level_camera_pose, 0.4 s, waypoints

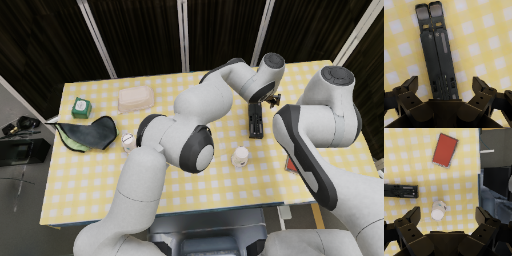R 301 808 388, -1 100 2, -1 2 -100, 85. L 274 1023 660, 7 99 13, 97 -3 -26, 85. Camera 1121, -2 88 47, 100 2 0
R575702347499600502499502400085 L569756415507599513597497474085

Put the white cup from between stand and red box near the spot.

L556751395517595524581500442085
